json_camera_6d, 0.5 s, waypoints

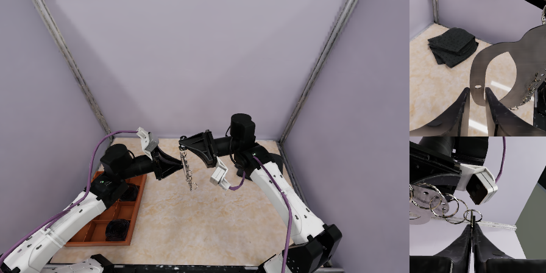R -65 24 521, -96 18 -19, 7 -55 -84, 4. L -90 94 603, 94 -24 26, 35 53 -77, 17. Camera 857, 2 -70 -71
{"right": {"position": [-0.065, 0.024, 0.521], "rotation": [0.255, 0.819, -0.514, 0.065, -0.545, -0.836], "gripper": 0.004}, "left": {"position": [-0.090, 0.094, 0.603], "rotation": [-0.049, -0.814, -0.579, 0.346, 0.530, -0.774], "gripper": 0.017}}

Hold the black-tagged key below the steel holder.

{"right": {"position": [-0.063, 0.029, 0.520], "rotation": [0.265, 0.817, -0.513, 0.067, -0.546, -0.835], "gripper": 0.000}, "left": {"position": [-0.089, 0.098, 0.604], "rotation": [-0.033, -0.820, -0.571, 0.334, 0.529, -0.780], "gripper": 0.002}}
